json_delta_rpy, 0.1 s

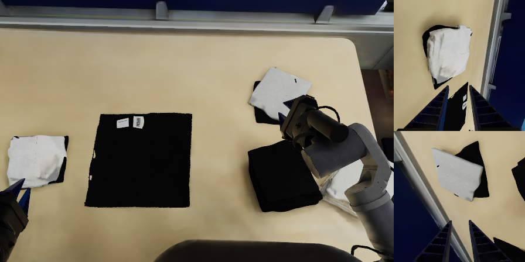R 547 -217 155, 70 6 -72, -69 32 -65, 30. L 313 490 98, 85 15 -50, 49 9 87, 37. Camera 137 14 889, 41 2 -91, 4 -100 0

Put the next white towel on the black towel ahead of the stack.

{"done": true}
